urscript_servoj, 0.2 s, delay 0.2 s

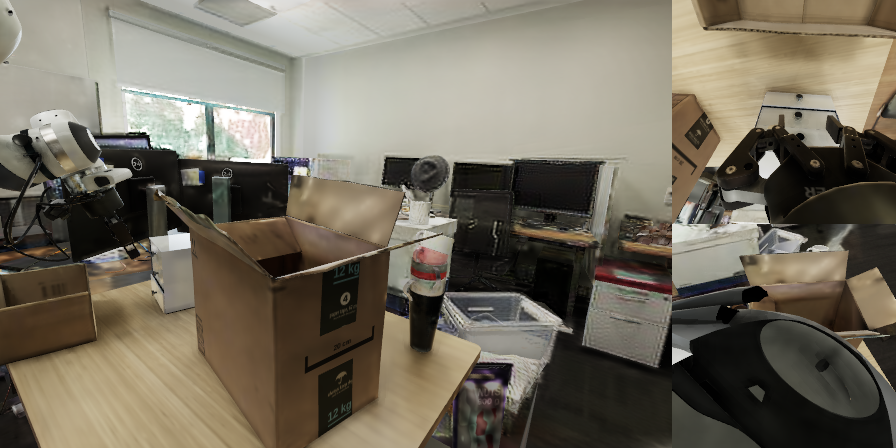R joints 18 9 15 -133 -42 147 84, 484 269 147, 32 -17 -93, 28 96 -8, 61. Camera 129 -593 406, 81 56 -21, 57 -82 4
servoj([0.3227, 0.1525, 0.2587, -2.3233, -0.7252, 2.5652, 1.4585])
rq_move(79)

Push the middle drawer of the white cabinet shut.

halt
